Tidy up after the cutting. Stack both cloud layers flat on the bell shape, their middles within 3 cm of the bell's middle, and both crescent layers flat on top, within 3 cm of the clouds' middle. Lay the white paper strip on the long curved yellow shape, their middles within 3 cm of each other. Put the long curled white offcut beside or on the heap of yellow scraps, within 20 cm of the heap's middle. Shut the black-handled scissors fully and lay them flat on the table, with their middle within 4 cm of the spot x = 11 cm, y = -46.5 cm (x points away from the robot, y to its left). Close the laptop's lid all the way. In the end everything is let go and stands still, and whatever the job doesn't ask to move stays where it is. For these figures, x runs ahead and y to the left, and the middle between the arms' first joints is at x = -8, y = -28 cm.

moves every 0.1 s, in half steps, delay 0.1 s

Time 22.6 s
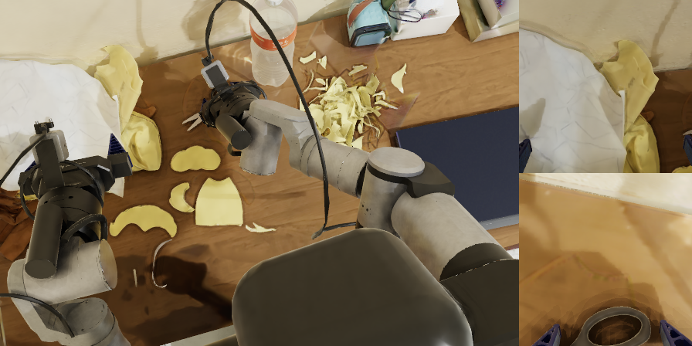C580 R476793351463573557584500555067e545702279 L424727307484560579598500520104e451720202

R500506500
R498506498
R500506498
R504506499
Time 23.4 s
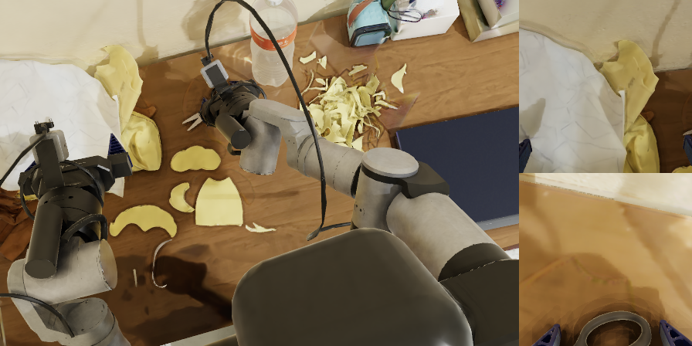C580 R475794351462573557584500555067e543701279 L424727307484560579598500520104e451720202

hold
R504502501500500500460
R504502501500500500460
R502502500500500500460
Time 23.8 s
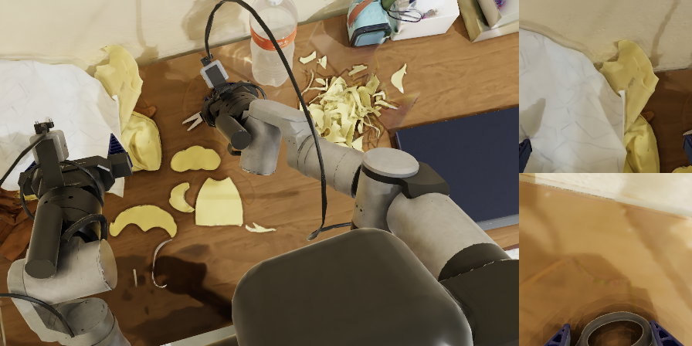C580 R475794351462572558583500555050e543701279 L424727307484560579598500520104e451720202

R502502498500500500460
R502502498500500500460
R502502498500500500460
R502482500
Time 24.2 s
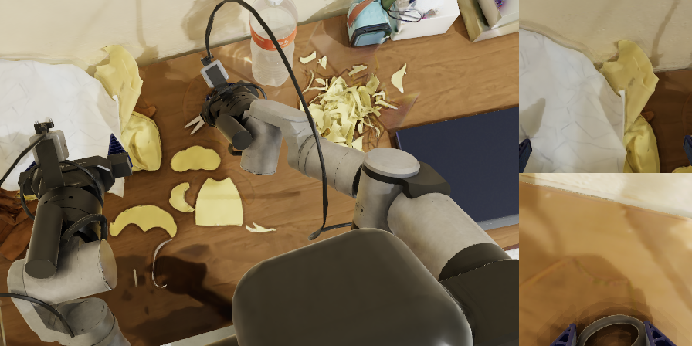C580 R475794351461572558583500555046e544701280 L424727307484560579598500520104e451720202

R502462500
R513444484
R526440464
R520464473
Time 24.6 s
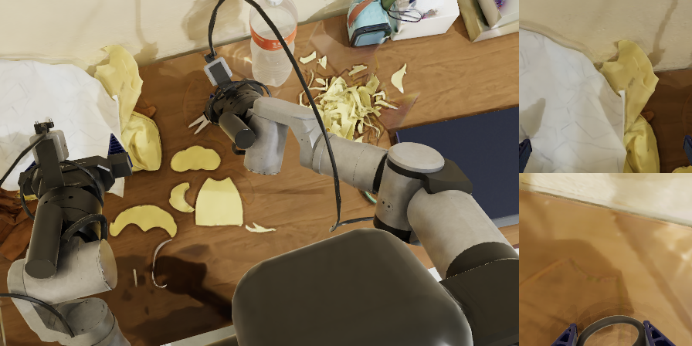C580 R479787349463573558584499554045e553703282 L424727307484560579598500520104e451720202

R494482489
R494494501
R497496504
R497496504
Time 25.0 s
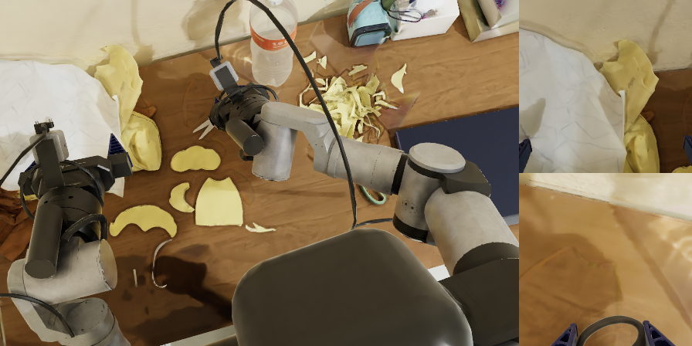C580 R480784346462573557583500555045e560704282 L424727307484560579598500520104e451720202

R496494501
R496496501
hold
hold
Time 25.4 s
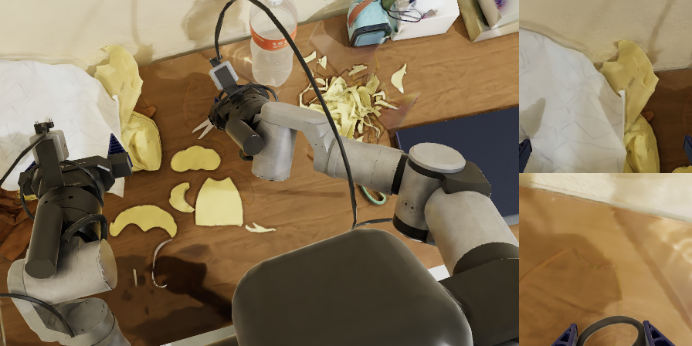C580 R480784347462572558583500555045e561704281 L424727307484560579598500520104e451720202

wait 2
R515496487500504500490
R532494472500506500490
R569494441498512500490
R594490419498516500490
R604492403498518500490
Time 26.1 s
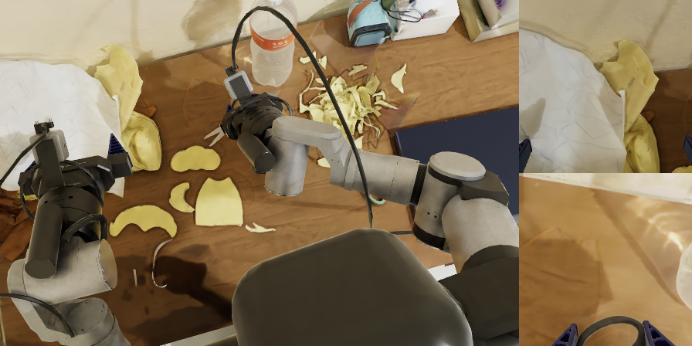C580 R493782337467572561588500548045e573707276 L424727307484560579598500520104e451720202

R602490400498518500490
R604498399498518500490
R606500401498518502490e584510407
R606508399496516501490e580502398
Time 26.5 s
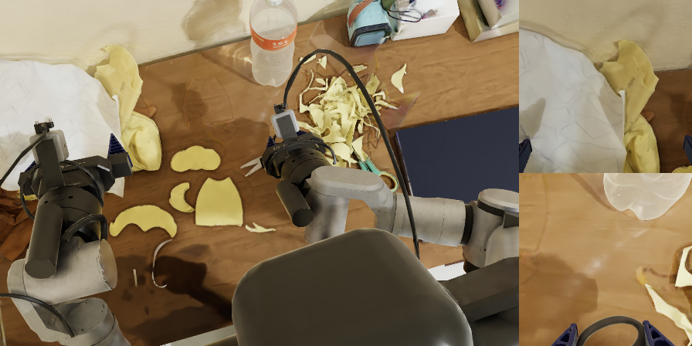C580 R514780318475572565593500535045e591710261 L424727307484560579598500520104e451720202

R608512402496518499490
R607516404498520498490
R606520401498518500490
R591526413496516499490
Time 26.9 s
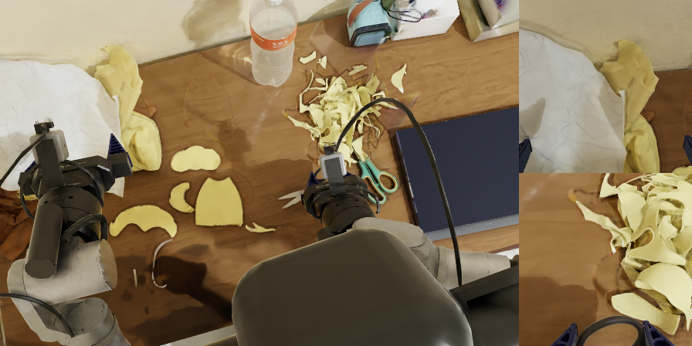C580 R533782303483572568597500524045e604708245 L424727307484560579598500520104e451720202

R576526428496514499490
R546532454498508500490
R531542470e503496466
R515540487e493504476
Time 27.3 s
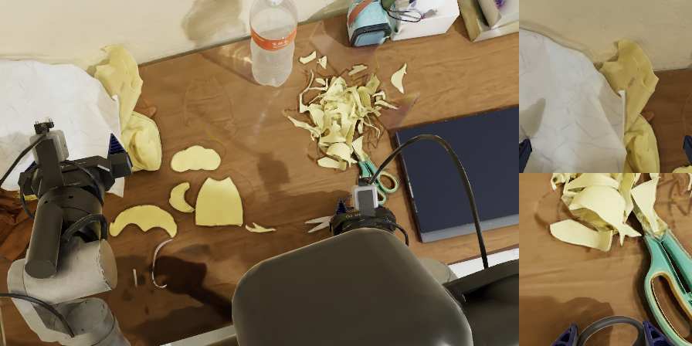C580 R546787291489572568599501516045e610704234 L424727307484560579598500520104e451720202

R510534492
R505518497
R502506498
R500502498
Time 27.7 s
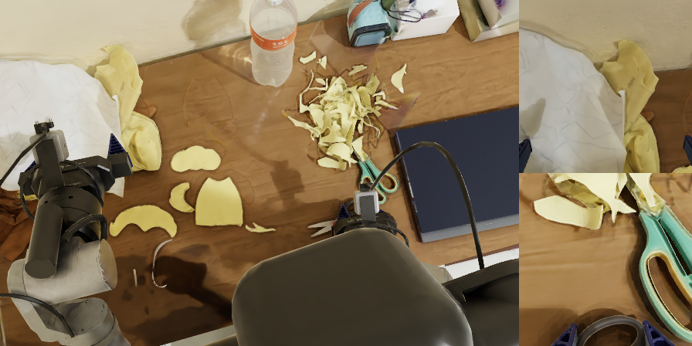C580 R548792290489573568599500516045e609705231 L424727307484560579598500520104e451720202

hold
R500500498498500500514
R498500498498500500511
R500498500500500500510
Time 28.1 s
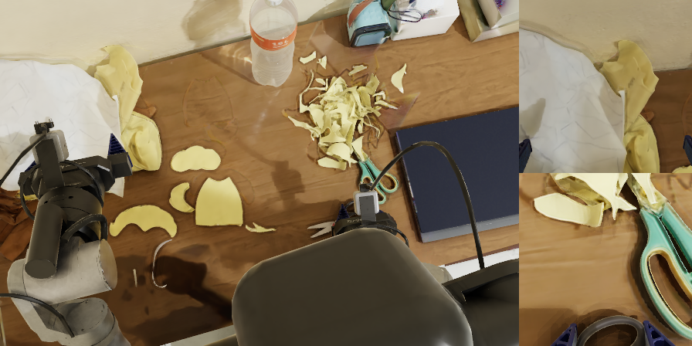C580 R547793289489573567599500516054e609705231 L424727307484560579598500520104e451720202

hold
R502484498
R500466498
R500462498498494498500
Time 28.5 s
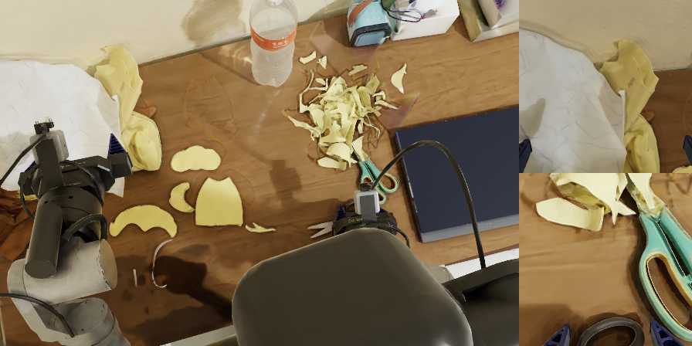C580 R548790289489573567599500516055e611704232 L424727307484560579598500520104e451720202

R499468496496488497500
R499482494489462494507
R498492491484440491507
R501492496482426486511
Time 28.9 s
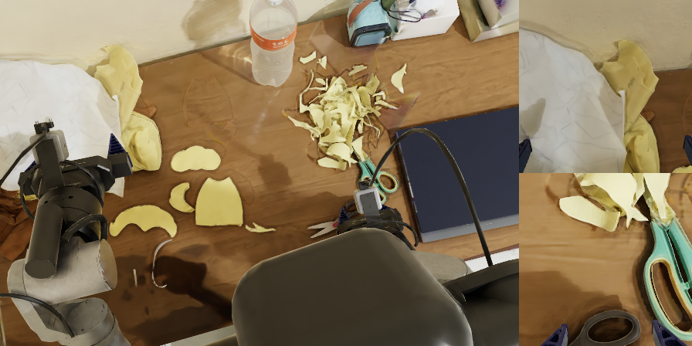C580 R548786288480578559594498535059e617697239 L424727307484560579598500520104e451720202

R498492491480422488508
R499492496482420488511e518418612
R499494494482420486507e496426609
R501496496490422480510
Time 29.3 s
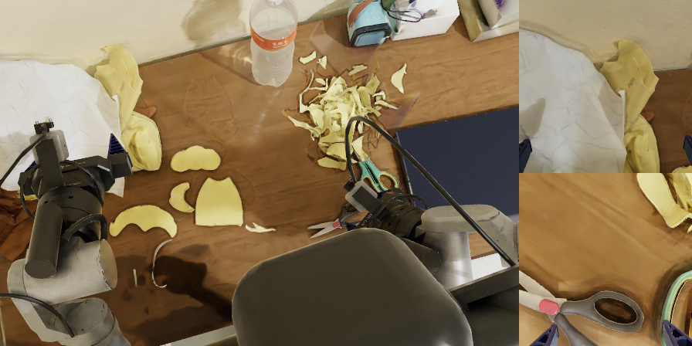C580 R548785284462588529559500581071e623681262 L424727307484560579598500520104e451720202

R504498499497422475507
R504502493497422473510
R507502497499424473507
R501502496499432477509
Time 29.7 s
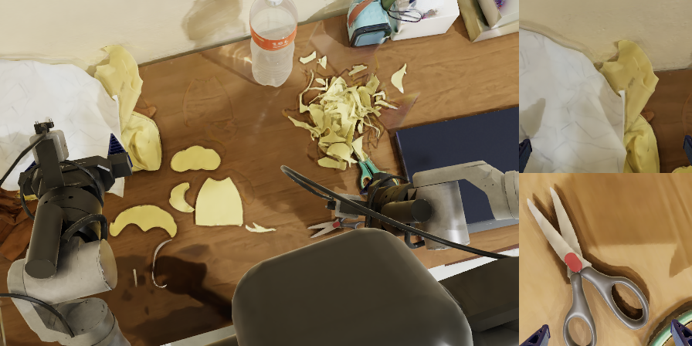C580 R549786282471596502498498600084e615674281 L424727307484560579598500520104e451720202

R500504498500440480506
R500510498501460486505e469512522
R503514496500476490500e480516508
R503520495499488496500
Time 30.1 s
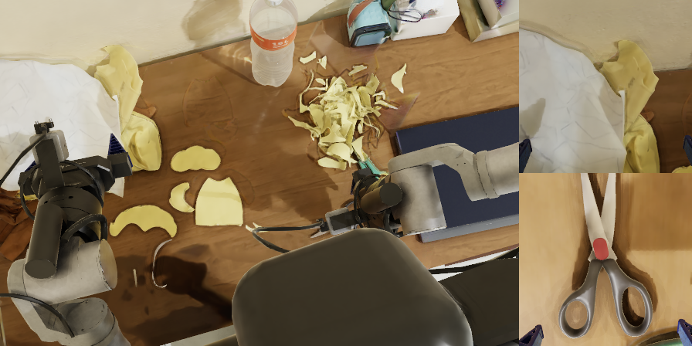C580 R549787281483598494467500594091e608674287 L424727307484560579598500520104e451720202

R500522498
R500516498
R501506496
hold
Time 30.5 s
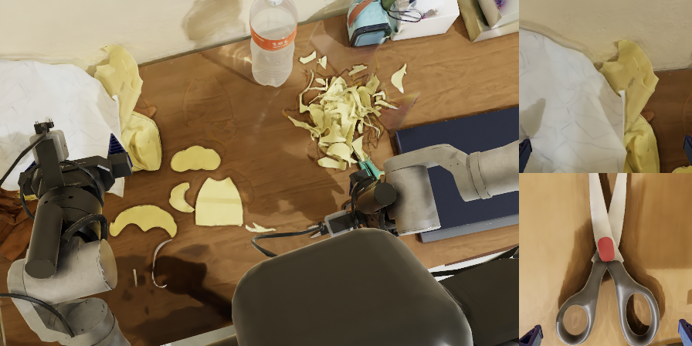C580 R549790282484598494465500594091e607676288 L424727307484560579598500520104e451720202

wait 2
R500506498
R500512498
R500510498
R500508498
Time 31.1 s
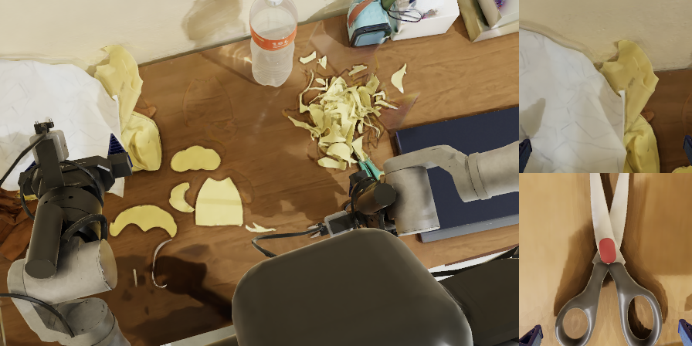C580 R549792281483598494465500594091e607677287 L424727307484560579598500520104e451720202

R500508498
R500508498
R500504498
R500502500500500500460
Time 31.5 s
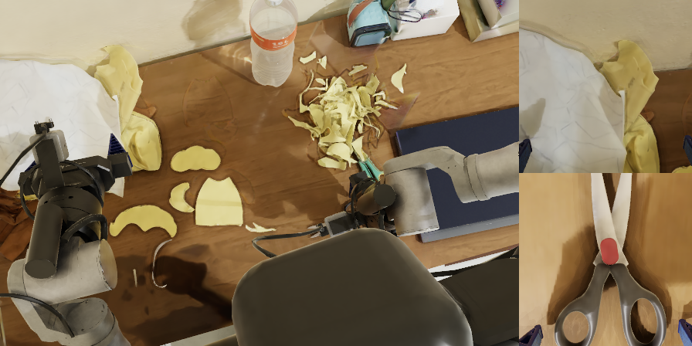C580 R550793281484598494465500594091e607678287 L424727307484560579598500520104e451720202

R500502498500500500460
R498500498500500500460
R498500498498500500460
R500500500498500500460
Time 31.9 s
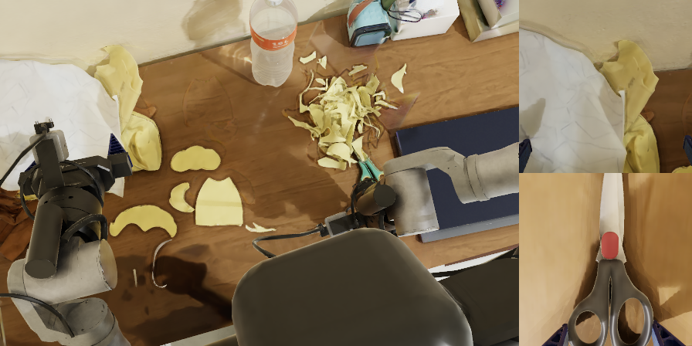C580 R550793281484598494465500594055e607678287 L424727307484560579598500520104e451720202

R500500502500500500460
R500500500500500500460
hold
hold
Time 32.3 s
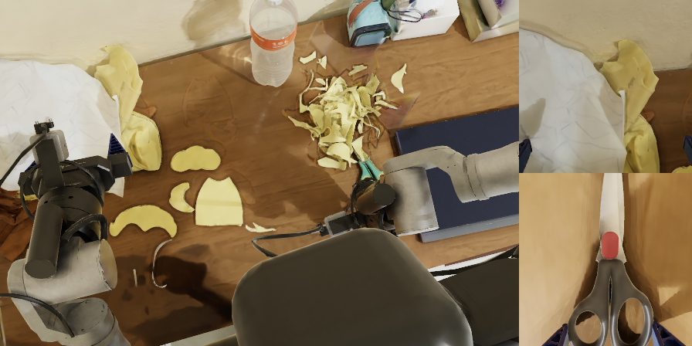C580 R550793281484598493465500594055e606678287 L424727307484560579598500520104e451720202

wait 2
R500500500500500500516
R500500500500500500516
R500500500500500500514
hold
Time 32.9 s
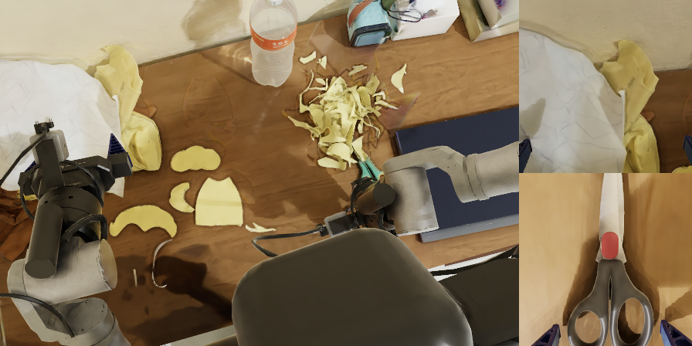C580 R550793281484598493465501594069e607678287 L424727307484560579598500520104e451720202

R500480500
R502460502
R481440512502504502500
R459428520501506504500
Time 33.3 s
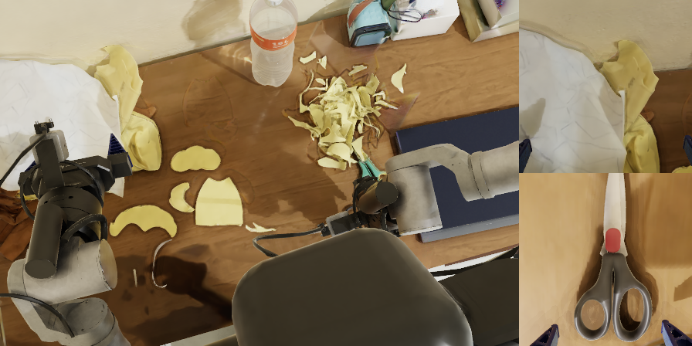C580 R550788281484598493466501594069e607675288 L424727307484560579598500520104e451720202

R417440534500510510500
R390458549500516512500
R375470554500518512500
R376476556502516513500
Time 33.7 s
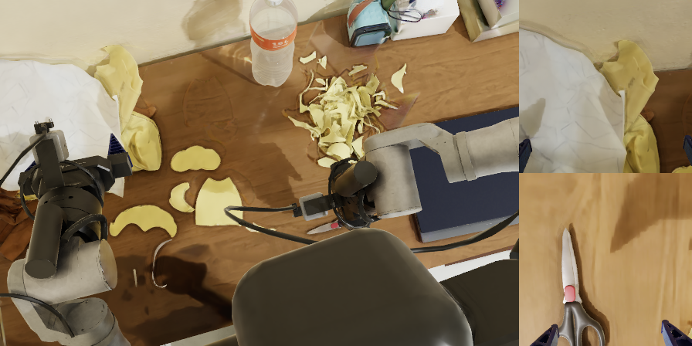C580 R532777287477597493474501597069e601674293 L424727307484560579598500520104e451720202

R374486556502516513500e431536519
R376492556500518512500e426540513
R376494556497520514500
R378496559500520512500
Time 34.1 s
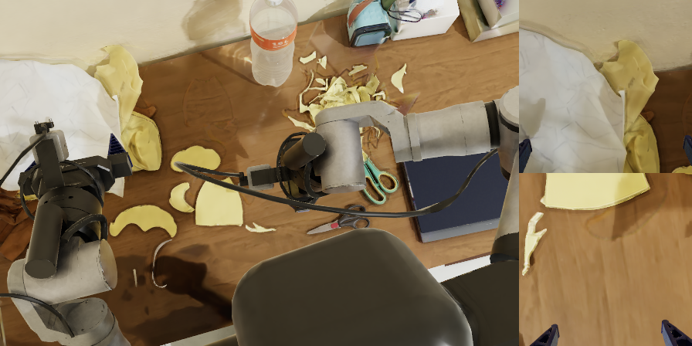C580 R507775297468595495485500599069e586680297 L424727307484560579598500520104e451720202

R378496557500518512500
R381496553500518512500
R403496547500516510500
R421496537498512508500
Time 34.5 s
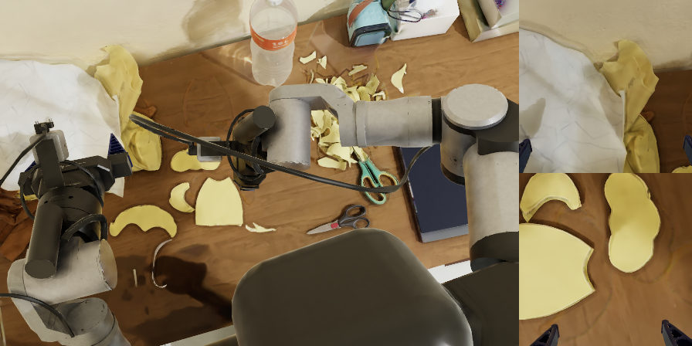C580 R482774307459591499498500600069e569685298 L424727307484560579598500520104e451720202

R449498528499508504500
R467498520501506504500
R485498511
R495498505
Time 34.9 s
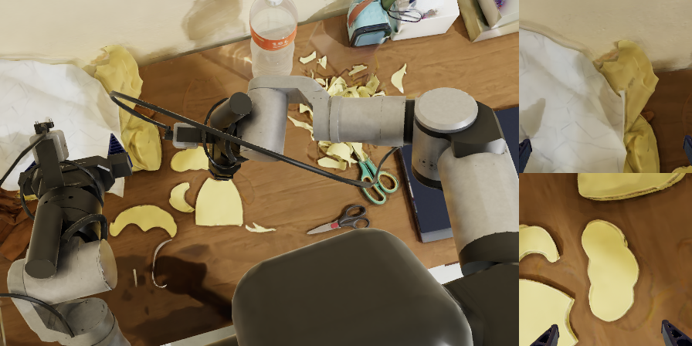C580 R473774312456590501503501600069e560686297 L424727307484560579598500520104e451720202

hold
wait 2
R491512502
R483526503
R473552501500498500500
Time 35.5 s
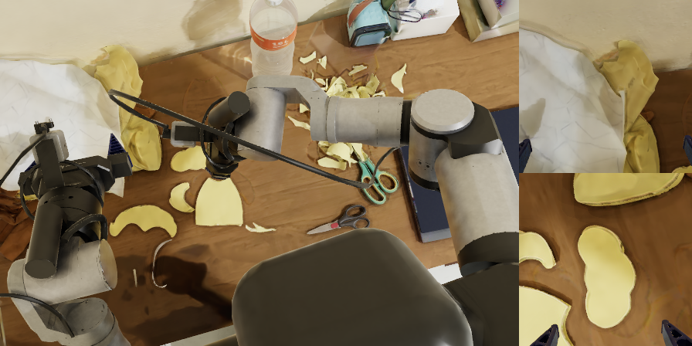C580 R471775312456590501503500600069e558687296 L424727307484560579598500520104e451720202

R467570501498496498500
R477570501
R489558506
R501542506
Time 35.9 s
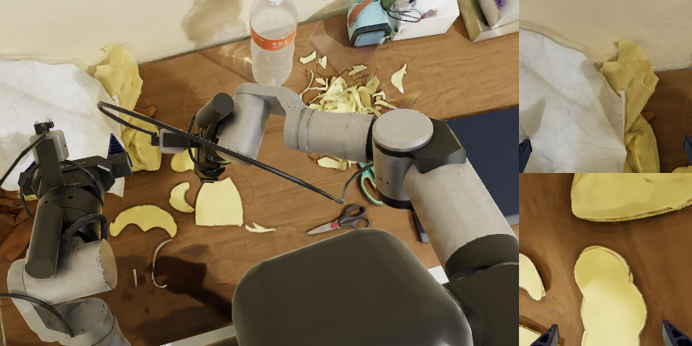C580 R465787313456590500500500600069e547691291 L424727307484560579598500520104e451720202

R502530500
R502516500
R500506498
hold
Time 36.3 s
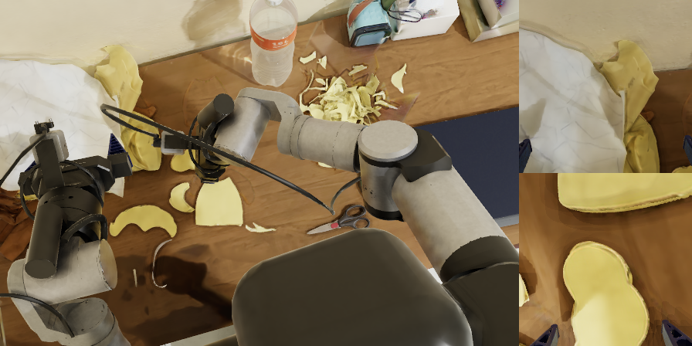C580 R465792313456590500501500600069e543693287 L424727307484560579598500520104e451720202

hold
R500502498
R500504498
R500506498
R500506498
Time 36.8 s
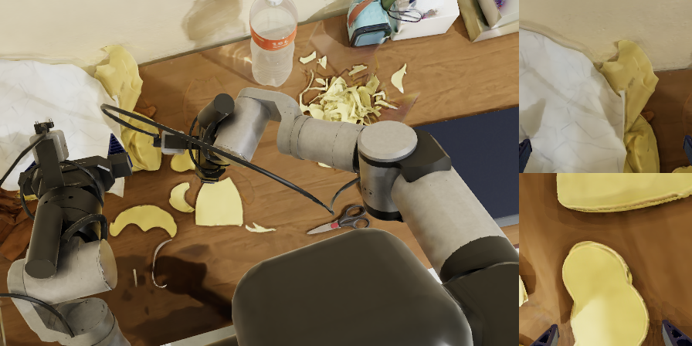C580 R465793313456590500501500600069e543693287 L424727307484560579598500520104e451720202

R500506498
R500506500
R500506500
R502506500
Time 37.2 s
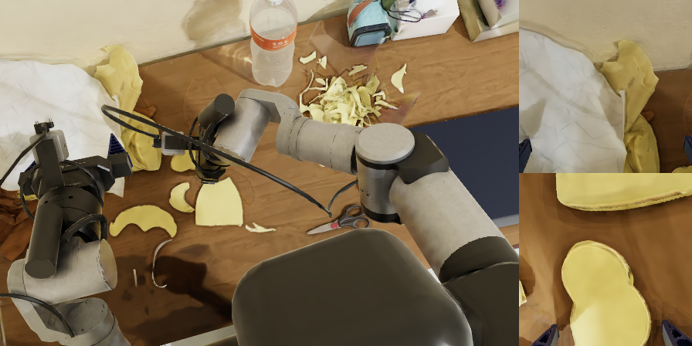C580 R465794313456590500501500600069e542694287 L424727307484560579598500520104e451720202

R500506498
R500506498
R502508498
R500500500
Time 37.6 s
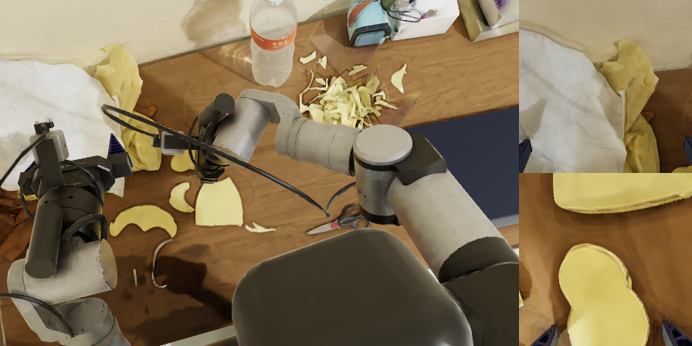C580 R464794313456590500501500600069e542694286 L424727307484560579598500520104e451720202

R500500500500500500500
hold
hold
R502502500500500500460
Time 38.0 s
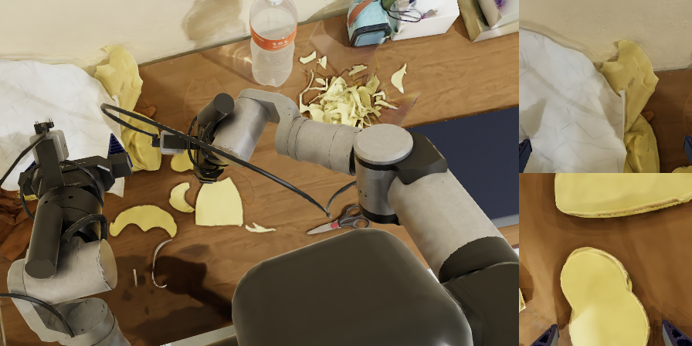C580 R464793313455590500501500600069e542694286 L424727307484560579598500520104e451720202

R502502500500500500460
R502500500500500500460
R502500500500500500460
R502500500500500500460
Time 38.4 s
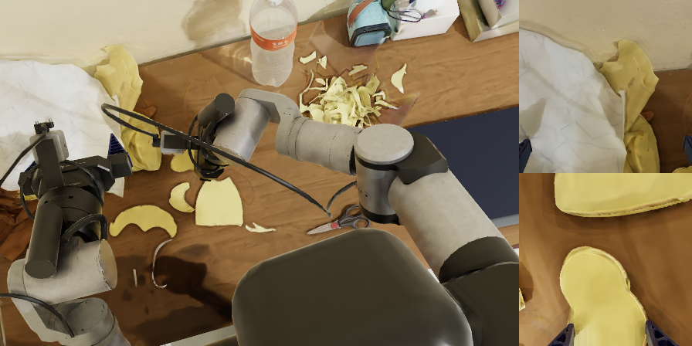C580 R464793313455589500501500600049e542694286 L424727307484560579598500520104e451720202

R500500500500500500460
R500480500
R500460500
R505446475
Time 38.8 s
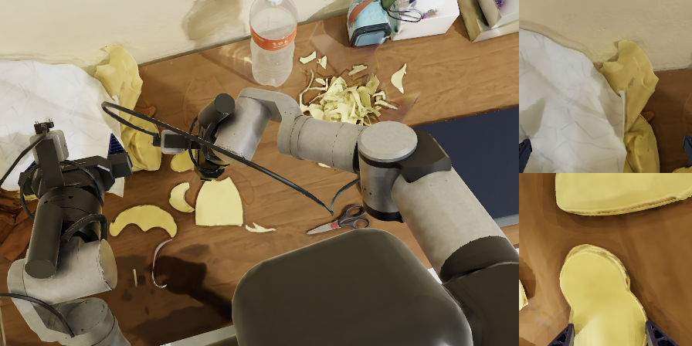C580 R465790313456590500502501600049e546693289 L424727307484560579598500520104e451720202

R509444445
R506466452
R499490477
hold
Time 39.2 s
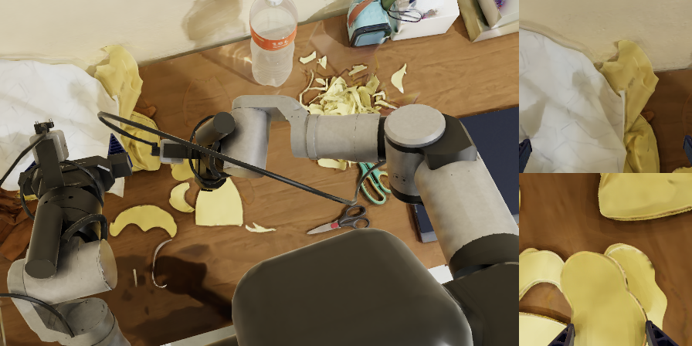C580 R465783306455589500501500600049e552691293 L424727307484560579598500520104e451720202

hold
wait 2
R511500488500506500490
R521500476500510498490
R542502445498518498490
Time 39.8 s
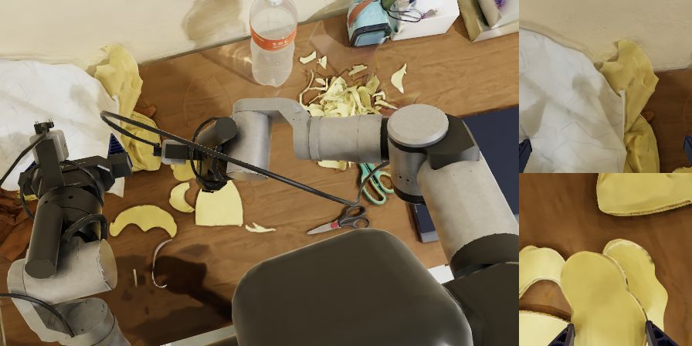C580 R467783306456590502505500600049e555691292 L424727307484560579598500520104e451720202

R556500428500526500490
R552510425498524500490
R538514436498522502490
R524526462500512502490
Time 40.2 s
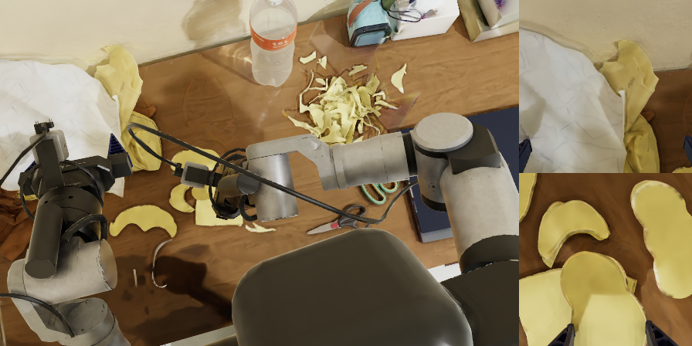C580 R477784294457590510523500597049e564696290 L424727307484560579598500520104e451720202

R517536475
R508532489
R501524494
R498512498
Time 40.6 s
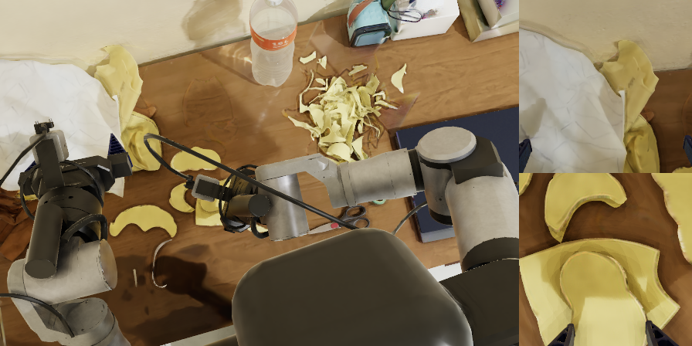C580 R480790290458590512526500597049e567700287 L424727307484560579598500520104e451720202

R498504498
hold
hold
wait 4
R500500500500500500516
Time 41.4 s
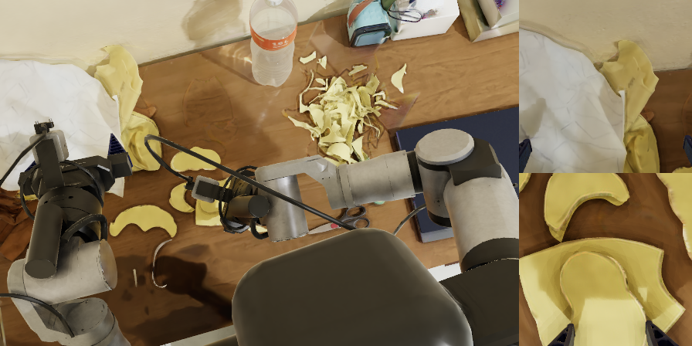C580 R480791290457590512526500597049e567700286 L424727307484560579598500520104e451720202

R500500500500500500516
R500498500500500500514
hold
R502482500
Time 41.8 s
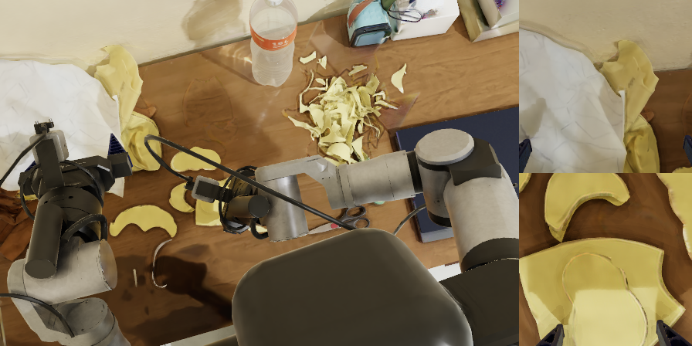C580 R480791290457590511526500597063e567700286 L424727307484560579598500520104e451720202

R504464501
R498442518500496500500
R491428533500490500500
R479438573502480500507
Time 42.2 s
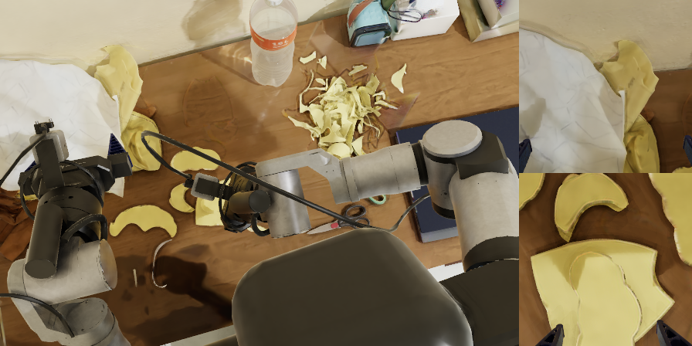C580 R481784291458590509523501597063e568696290 L424727307484560579598500520104e451720202

R468458596502472500507
R473472603502478500507
R477476585502484500500
R483484554502490500500
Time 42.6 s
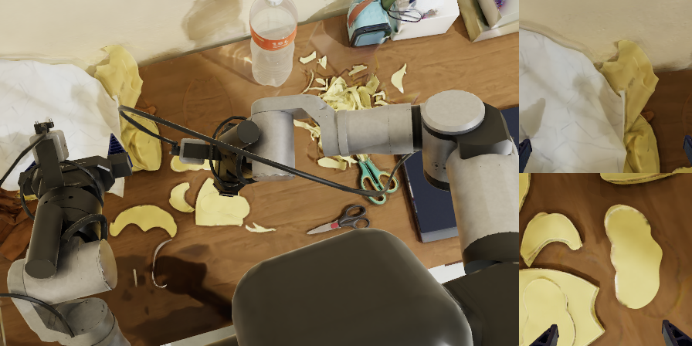C580 R475776306457590501505501600071e564687297 L424727307484560579598500520104e451720202

R488488536502494500500
R495496515
R496496507e499506496
Re503508496
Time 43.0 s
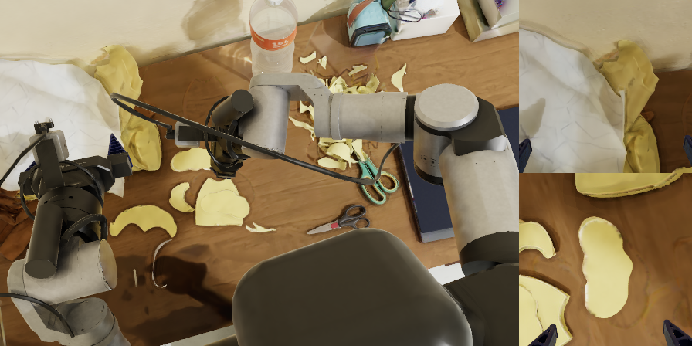C580 R474774313457590501501500600072e561685298 L424727307484560579598500520104e451720202

hold
hold
hold
R492512498500500500506
R484526501500500500506
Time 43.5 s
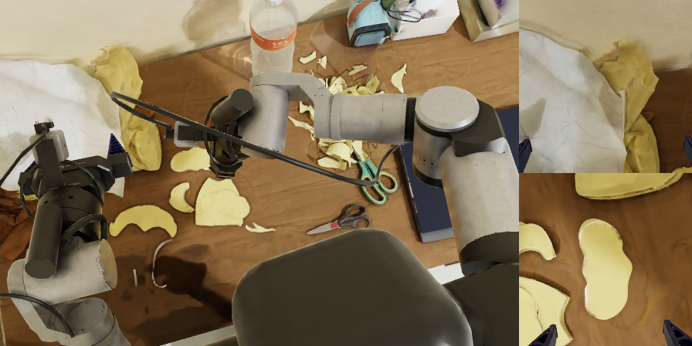C580 R473774313456590500501500600073e560686297 L424727307484560579598500520104e451720202

R471552502500500500515
R464570505498502500512
R473568503498502500510
R488558508500504498505
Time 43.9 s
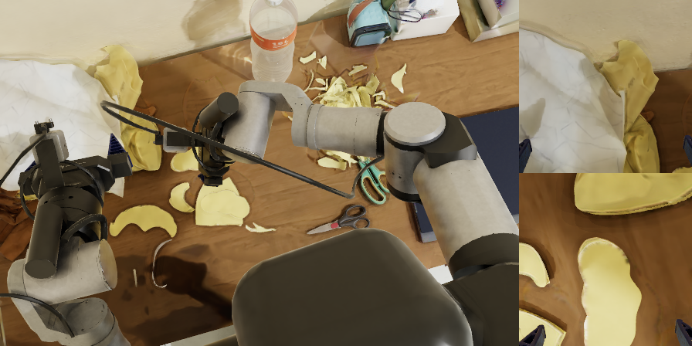C580 R466784312456590499499500600088e551690292 L424727307484560579598500520104e451720202

R497542505
R500528502
R503514505
R502504502
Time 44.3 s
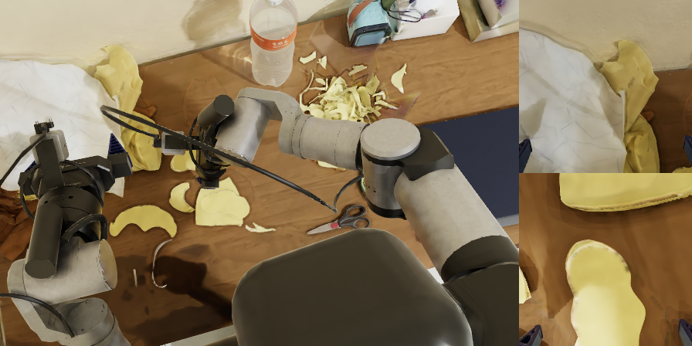C580 R465792313457590500501500600091e544693288 L424727307484560579598500520104e451720202

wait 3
R500502500
R500504500
R500506500
R500506500
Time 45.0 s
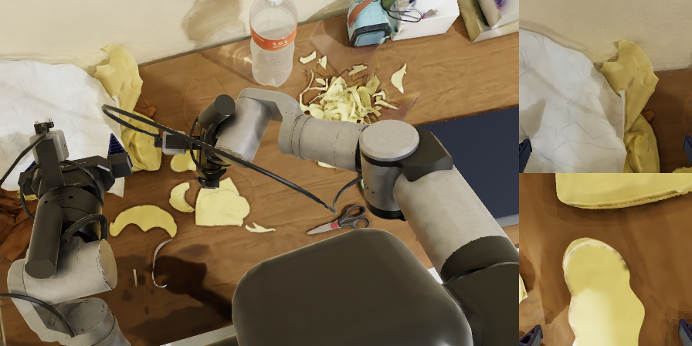C580 R465793313457590500501500600091e544693288 L424727307484560579598500520104e451720202

R500506500
R500506500
R500506500
R500506500
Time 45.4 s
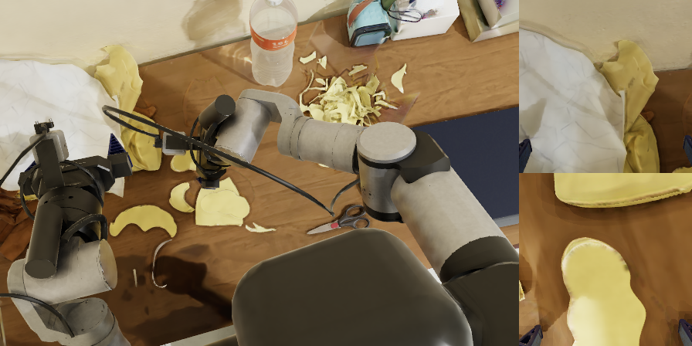C580 R465794313457590500501500600091e543694287 L424727307484560579598500520104e451720202

R500506500
R502506500
R500500500
hold
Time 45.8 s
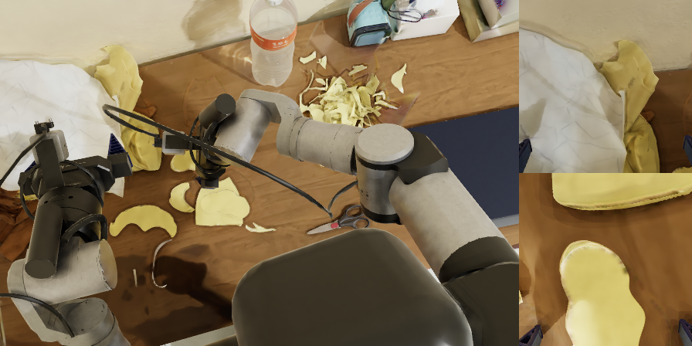C580 R465794313456590500501500600091e542694286 L424727307484560579598500520104e451720202

hold
hold
R500500500500500500460
R500500500500500500460
